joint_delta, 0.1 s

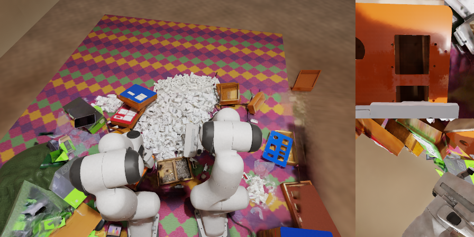R joints -6 11 -5 -154 89 83 27, 370 -47 229, 14 99 10, -82 17 -55, 49. L joints -1 -6 2 -169 9 153 72, 293 204 110, -16 6 -99, -55 -84 4, 56. Camera -188 -7 1265, 56 -4 -82, -9 -100 -1

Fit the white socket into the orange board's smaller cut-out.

R500500500500500500500501 L529547480496623543385459
